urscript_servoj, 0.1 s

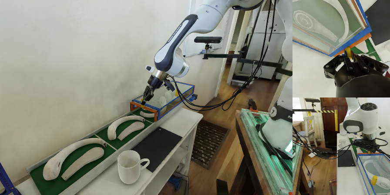R joints -53 41 37 -128 13 181 -66, 605 -119 143, 44 23 -87, -46 89 1, 21. Camera 318 571 514, 33 -85 -42, -93 -36 0
servoj([-0.9181, 0.7165, 0.6507, -2.2291, 0.2330, 3.1521, -1.1569])
rq_move(193)

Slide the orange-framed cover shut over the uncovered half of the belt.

servoj([-0.7081, 0.7086, 0.5901, -2.2122, 0.2865, 3.2138, -1.0616])
rq_move(255)
